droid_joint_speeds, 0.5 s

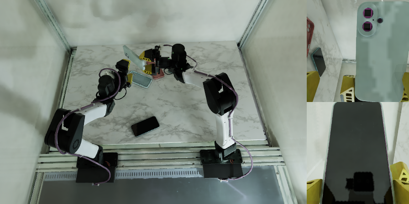R joints 28 120 82 37 -61 90, 415 69 251, 5 100 -1, -2 -1 -100, 75. L joints -18 84 34 46 9 -89, 402 134 225, 87 -48 -8, 8 -2 100, 92. Camera -179 12 985, 46 1 -89, -2 -100 -2

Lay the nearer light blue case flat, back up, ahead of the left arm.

[0.00, 0.00, 0.00, 0.00, 0.00, 0.00, 0.36, 0.01, 0.08, 0.08, -0.02, 0.01, 0.00, 0.00]
